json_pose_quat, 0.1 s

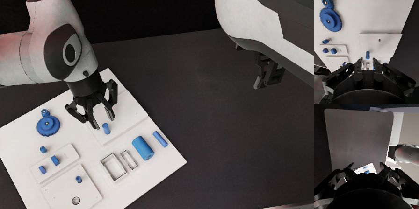R 339 -252 316, 2 -1 -100, -100 -3 -2, 85. L 416 54 84, -31 -15 -94, 42 -91 0, 34. Camera 1 -6 797, 51 -10 -85, -20 -98 0
{"right": {"position": [0.339, -0.252, 0.316], "rotation": [0.004, -0.717, 0.697, -0.012], "gripper": 0.085}, "left": {"position": [0.416, 0.054, 0.084], "rotation": [0.040, 0.961, 0.211, -0.171], "gripper": 0.034}}

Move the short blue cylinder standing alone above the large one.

{"left": {"position": [0.416, 0.054, 0.079], "rotation": [0.039, 0.962, 0.210, -0.170]}}
